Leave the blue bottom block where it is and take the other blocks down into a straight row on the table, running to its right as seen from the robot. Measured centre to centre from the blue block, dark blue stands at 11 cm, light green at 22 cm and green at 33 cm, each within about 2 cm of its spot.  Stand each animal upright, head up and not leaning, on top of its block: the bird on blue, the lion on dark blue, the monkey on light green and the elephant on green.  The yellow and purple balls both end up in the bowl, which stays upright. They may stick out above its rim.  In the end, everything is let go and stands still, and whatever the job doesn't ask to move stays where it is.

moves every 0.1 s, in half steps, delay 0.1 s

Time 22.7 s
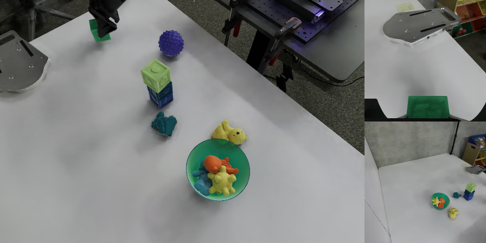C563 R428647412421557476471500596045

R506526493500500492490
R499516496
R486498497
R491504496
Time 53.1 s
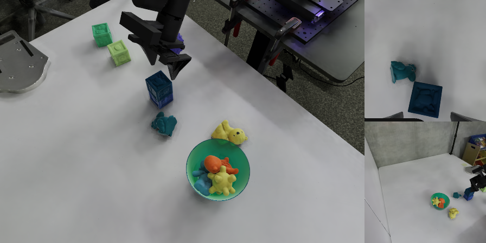C563 R487626352463582457426502567074

R507474504501504506500
R507472504499504506500
R504476501
R502486500
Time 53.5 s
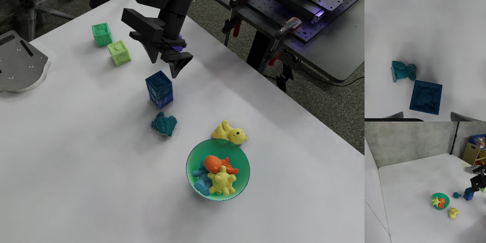C563 R488624352462582457426501567074

hold
R505508503
R503508503
hold
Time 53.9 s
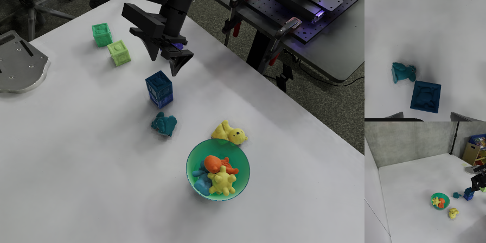C563 R488623353460581457427500568074

hold
hold
R491522488500512498500
R479542476500522498500
R480542479500520498500
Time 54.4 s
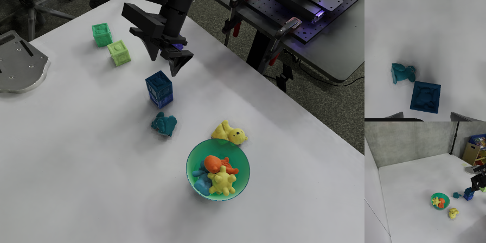C563 R488623352459581458429500570074

R480560479503522497500
R481566485503522495500
R475562484501520496500
R480558487500514498500
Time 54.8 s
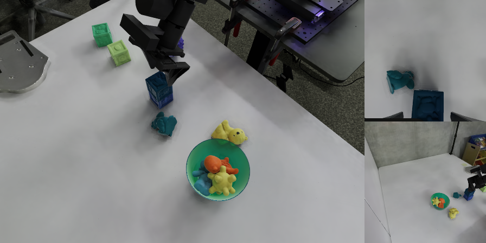C563 R486628349455581462436500577074

R483550492500508498500
R487546495
R489544495
R489544493
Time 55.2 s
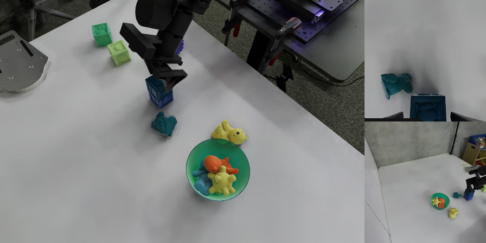C563 R485633348454581464439501579074

R487542493
R487542493
R489540493
R491534496
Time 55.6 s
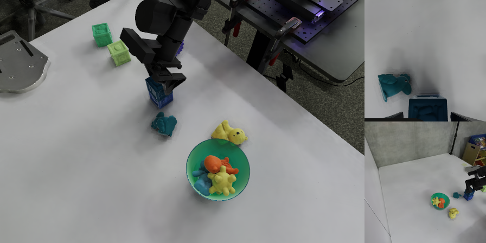C563 R484636347454581464439501580074

R493530496
R491526496
R493528496
R493526496
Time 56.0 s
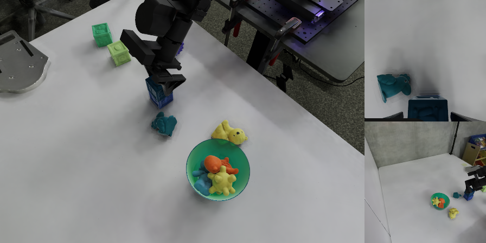C563 R484637347454581464439501580074

R493528496
R496524499
R498514500
R496504499
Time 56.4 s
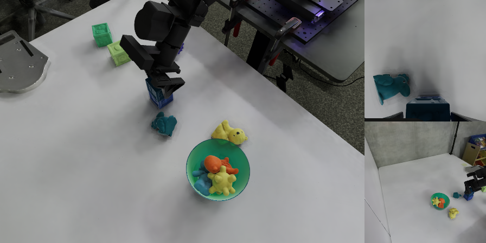C563 R484640347455582465439501580074

R497496497
R498496500
hold
hold
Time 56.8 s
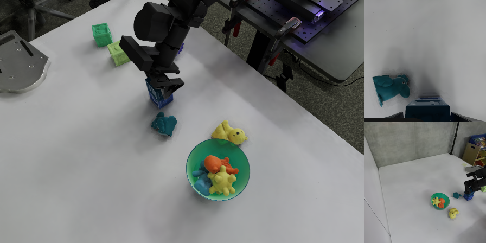C563 R483640347454582465439501580074

R500500500500502500493
R500500500500500500493
R500500500500500500487
R500500500500500500487
R500500500500500500493
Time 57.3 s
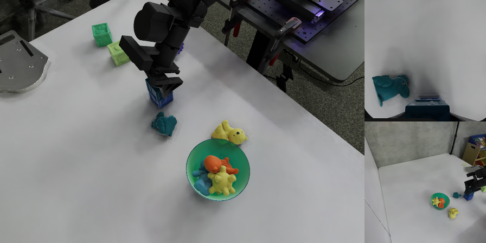C563 R483640347454582465440501580058

R500500500500500500487
R500500500500500500493
R500500500500500500487
R500500500500500500487
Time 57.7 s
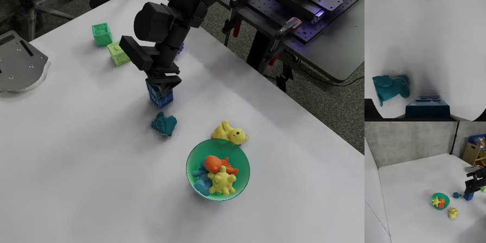C563 R483640347454582465440501580050

R500500500500500500493
R500500500500500500487
R500500500500500500493
R500500500500500500493
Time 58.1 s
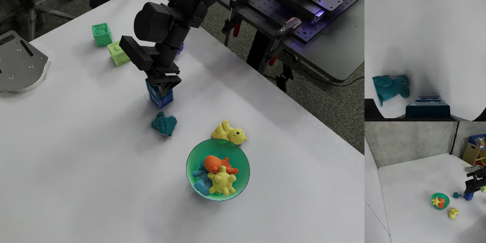C563 R483640347454582465440501580049

R500500500500500500493
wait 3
R497484497499500504490
R491468496497500505490
R487442495496500509490
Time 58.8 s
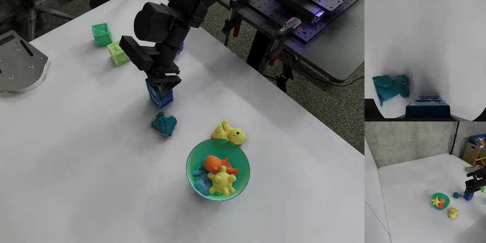C563 R483640347454582465440501580049

R482416496493500513490
R468394523495500511490
R453374551496500509490
R433390564495498511490
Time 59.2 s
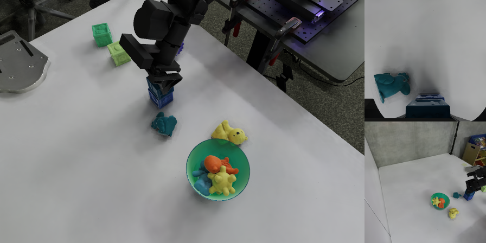C563 R484637348456583466440500580049

R421418574493498513490
R432448570496496507490
R452488556497492503490
R458520539498490501490
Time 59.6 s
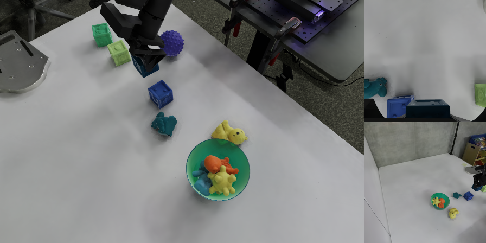C563 R472629361452582468444499583048

R467556533499490498490
R480578530501490494490
R486572525501492496490
R485550519498492500490
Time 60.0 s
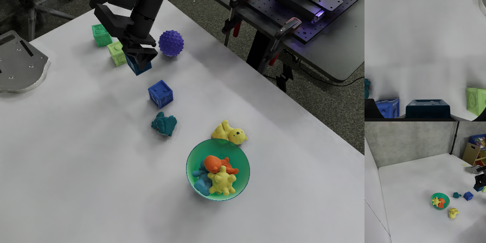C563 R467637367453582468442499582048

R483530510498494501490
R486514507496494501490
R489514504496494501490
R491514502498496501490
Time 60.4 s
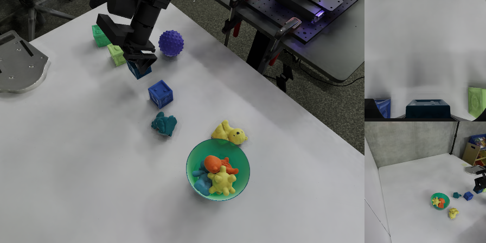C563 R466643369454583467442500581048

R493518503
R495520503
R495520503
R497520503
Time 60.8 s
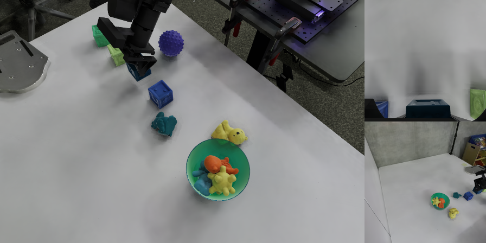C563 R465646369454582467441500581048

R497516503
R499510504
R499508504
R499506506
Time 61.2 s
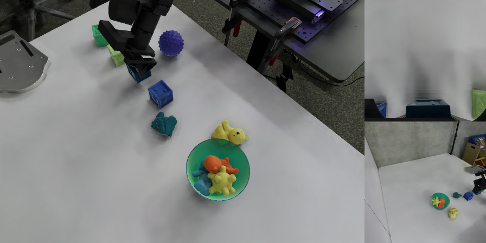C563 R465648369454582467441500581048

R499506504
R499506504
R499506506
R499504504
R499502504
hold
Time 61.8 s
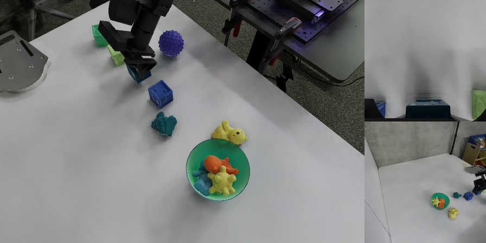C563 R465648369454582466441500581048

hold
hold
hold
R500510498497500497490
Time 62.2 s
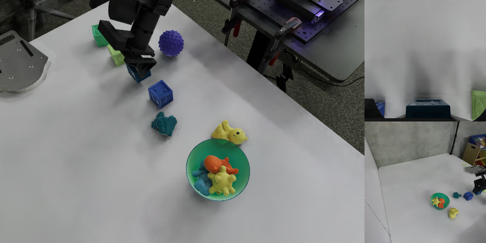C563 R465648369454582466440500580048

R499518496495500497490
R499518498495500497490
R499514498
R497508497
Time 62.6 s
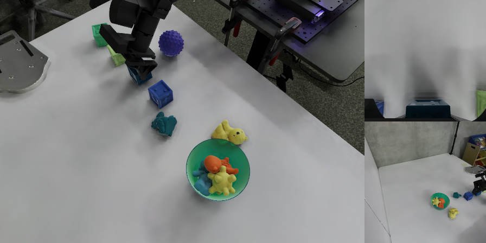C563 R466652369456583464440502580048

R493504496
R495506497
R496508499
R496506499
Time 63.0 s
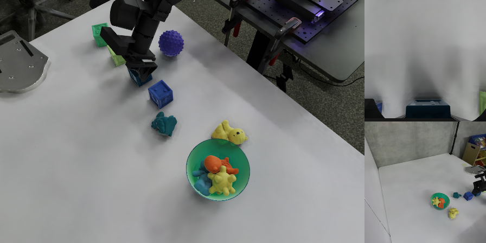C563 R465653369456582464439503580048

R498506500
R498506500
R498506500
R500506500
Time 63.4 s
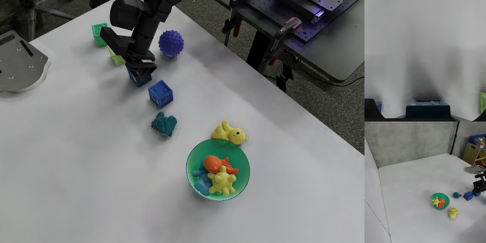C563 R465653369456582463439503579048

R500506500
R500506502
R500506502
R500506502
R502506500
R502506500
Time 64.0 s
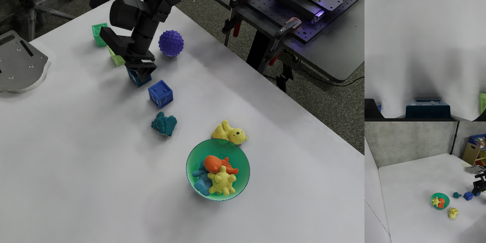C563 R465653369455582463440503580048

R502506500
R502506500
R502506500
R502504500
R502504500500500498526
R502506500500500498526
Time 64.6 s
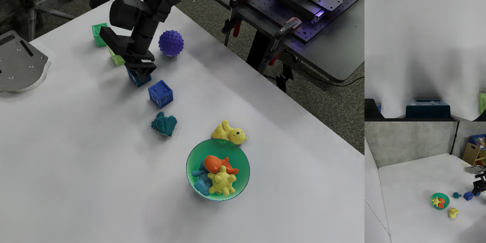C563 R464653369455582463440503580051

R504504501502500499519
R502492500
R498482500
R499484498
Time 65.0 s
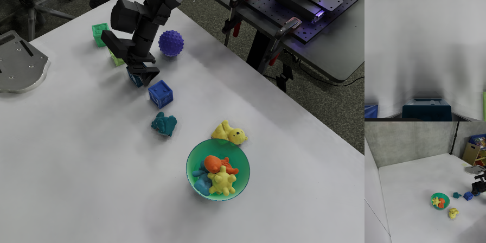C563 R465656369457583464440504580074

R497472497
R496462499499500504500
R496450501
R498438501
R500420502
R498408501498500508500
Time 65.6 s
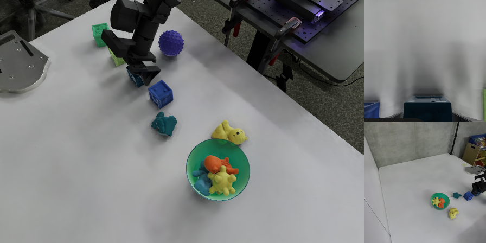C563 R466655369458583464440504580074

R497408503498500508500
R499414504499500506500
R503434507
R504446507
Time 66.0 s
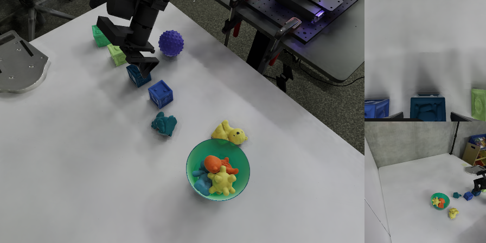C563 R466645369457582464440504580074

R503458507
R503464507
R501468506
R501468506
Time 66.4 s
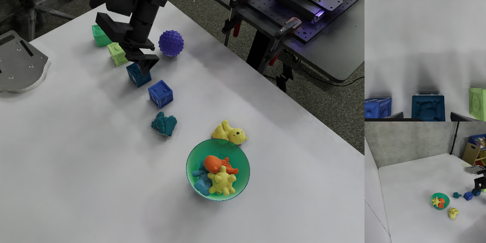C563 R466643369457583464440504580074

R501468506
R497470503
R496478501
R500492500
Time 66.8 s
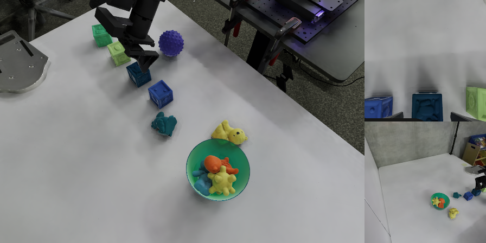C563 R466639370455582464440503580074

R504504501
R506508501
R502506500
hold
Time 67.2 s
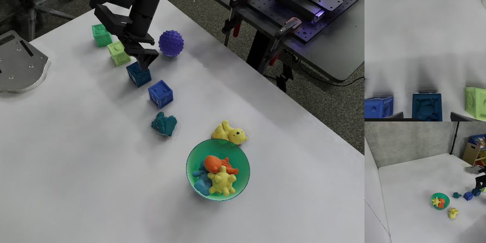C563 R466638370455582464440503580074

hold
R508492473500492502500
R517480444501484504500
R521476439501482504500
R526468416501478506493
R526458408498476510493
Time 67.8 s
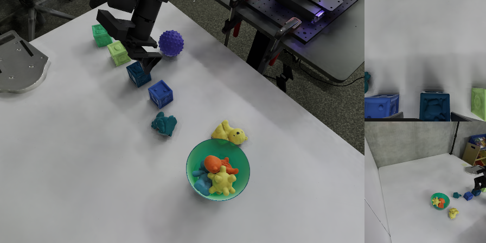C563 R469639366458583463436503577073

R522450407497476512494
R522448407497474514500
R523448405497474514500
R523450405495474513500
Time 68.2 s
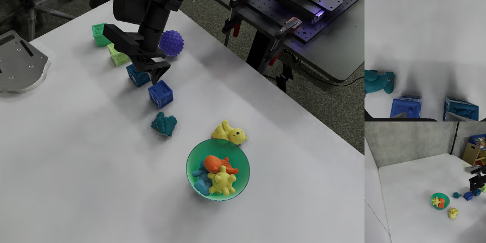C563 R475636354462583459427501569063

R525450403495474513500
R527448402493474513500
R529448402493474513500
R531450403493474513500
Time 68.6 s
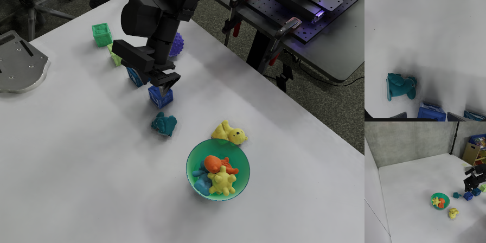C563 R482634341465582454419498559063

R536452402493474513500
R537454404493474513500
R541456405493474513500
R543460407491474512500
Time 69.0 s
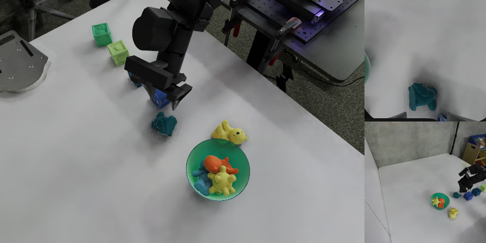C563 R489632329469581450412496548063

R544462410491474512500
R546464408491474512500
R547462406491472512500
R547462404489474512500
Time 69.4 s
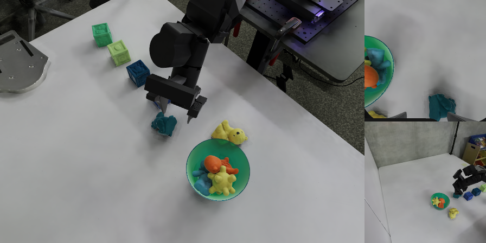C563 R497631318473580446407494537063

R553470408489474512500
R558484413492474508500
R559490417494474509500
R561494416494474509500
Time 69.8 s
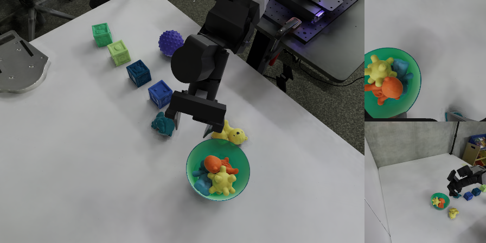C563 R506627307477577441404490525063

R562502422494474507500
R557512431495478505500
R544516443495482503500
R538522452498484501500
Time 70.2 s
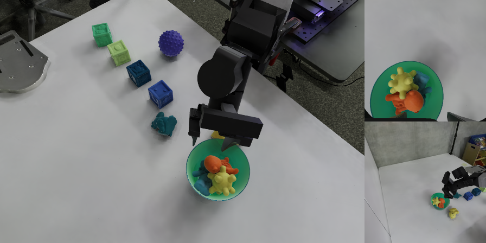C563 R515625297481575437402487514063

R531526458498486501500
R529534464500488500500
R531540466500490500500
R528540468500490500500
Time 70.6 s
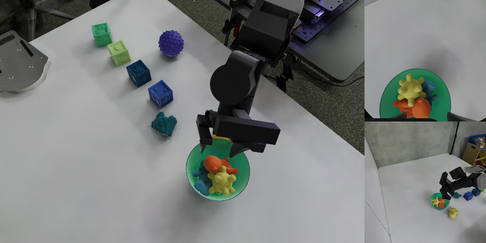C563 R519624293483574435402485509063

R526538469500490500500
R525540473502490499500
R523540473500492498500
R522538475500492498500
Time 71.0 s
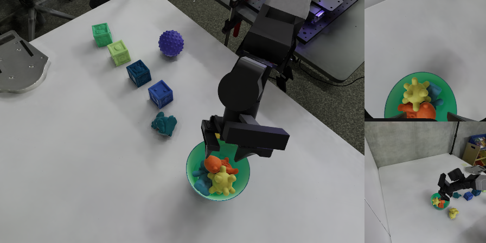C563 R521624291484573434401484506063

R520536478500494498500
R517534479500494498500
R512534482
R512534482
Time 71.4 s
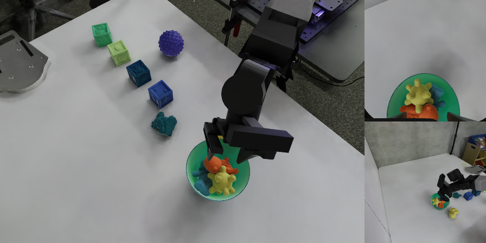C563 R522625290484573434401484505063

R512534482
R512534482
R513532489
R508520492
R501504494
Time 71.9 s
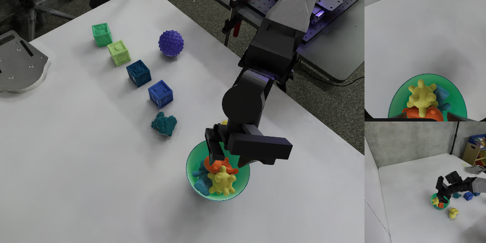C563 R524629288487574435401485503063

R497492495
R497492497
R498494500
R498496500
